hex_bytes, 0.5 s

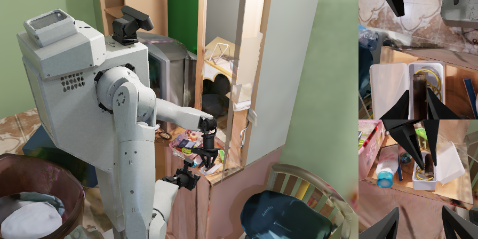R 73 1120 1159, 58 38 72, 78 0 -63, 50. L 148 1119 1228, 2 89 -46, -67 35 65, 20. Camera 1155, 0 56 83, 100 0 0

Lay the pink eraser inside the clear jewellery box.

8008008008008008007309038F358F8767353B0D6C
